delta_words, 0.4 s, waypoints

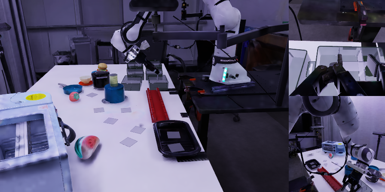R 78 435 1460, 77 63 3, 7 -3 -100, 48. Camera 534, 0 38 92, 100 0 0

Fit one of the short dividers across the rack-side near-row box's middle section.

R down 13 tipaway 0 close 13
